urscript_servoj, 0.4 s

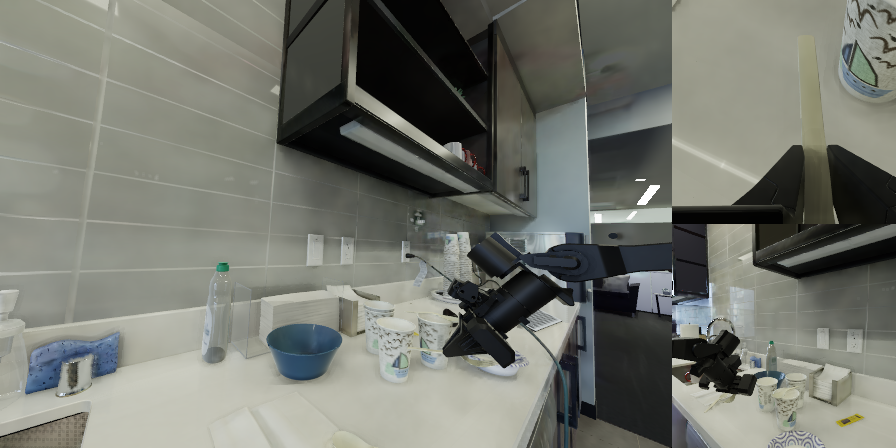R joints 8 88 77 -37 -11 -12, 410 94 107, 63 29 -72, 42 -91 0, 7. Camera 225 553 294, 75 -66 8, -66 -75 6
servoj([0.1438, 1.5287, 1.3442, -0.6477, -0.2003, -0.2087])
rq_move(233)

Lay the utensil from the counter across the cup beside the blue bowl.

servoj([0.1426, 1.5425, 1.4856, -0.7762, -0.1967, -0.2042])
rq_move(255)
